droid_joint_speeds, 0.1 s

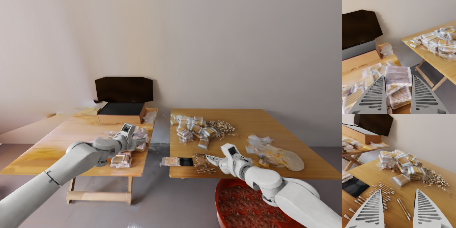R joints -63 -45 -11 -126 27 -37 -9, 590 -207 80, 87 20 -46, 36 -89 29, 85. L joints 37 48 24 -111 -44 41 14, 690 224 106, 85 -17 -50, -31 -92 -22, 69. Base. Camera 42 27 634, 87 1 -50, 0 -100 0

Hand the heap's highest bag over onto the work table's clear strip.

[0.07, -0.20, -0.09, 0.19, -0.11, 0.33, 0.31, 0.26, 0.02, 0.15, 0.17, 0.00, 0.24, -0.28, -0.26, 0.60, 0.000, 0.000, 0.00]
